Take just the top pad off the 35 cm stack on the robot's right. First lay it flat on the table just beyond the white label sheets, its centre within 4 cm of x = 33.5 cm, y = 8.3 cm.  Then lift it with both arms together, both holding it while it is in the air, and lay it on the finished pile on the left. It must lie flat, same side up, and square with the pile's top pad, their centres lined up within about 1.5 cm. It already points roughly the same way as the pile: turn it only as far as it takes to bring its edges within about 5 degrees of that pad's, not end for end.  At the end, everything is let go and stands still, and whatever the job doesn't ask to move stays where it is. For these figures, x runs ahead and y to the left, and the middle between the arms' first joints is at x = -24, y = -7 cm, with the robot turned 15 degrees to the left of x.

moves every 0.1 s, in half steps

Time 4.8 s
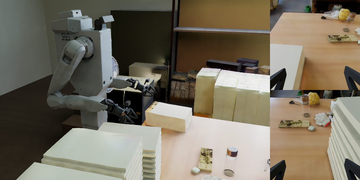C520 R499692629587539470468499405089e352678687 L540688740587534464463497407089e389678792

R502492499 L499496481498508501500
R502482495 L496494459497516503500
R506472493 L496490437493524505500
R509460490 L498484430493526505500
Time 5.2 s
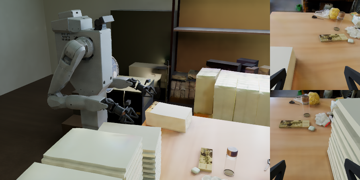C520 R500690629587539470468499405089e352679687 L539687731581535453453493412090e393679793

R507464491 L499486445495522504500
R507466491 L498484443494522502500
R507466489 L495486434493526505500
R507464489 L495488434493526505500
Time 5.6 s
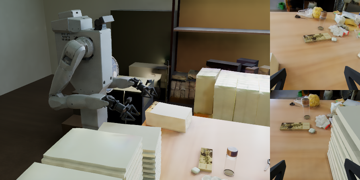C520 R501685628587539470468499405089e355680686 L538684718571535439439487422090e401682795

R508462486 L499482434492524503500
R507462485 L497484433493526505500
R505464483 L495484434493524505500
R506462483 L497482435492524503500
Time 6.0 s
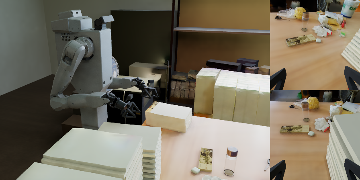C520 R503679626587539470468499405089e358681684 L537681705558534426427481435090e411684795

R506464483498498501500e512506468 L494482432491526505500
R506466481e511506466 L493484434491524505500
R506462475 L496480436491524505500
R505464473 L492480431491526505500e564506496
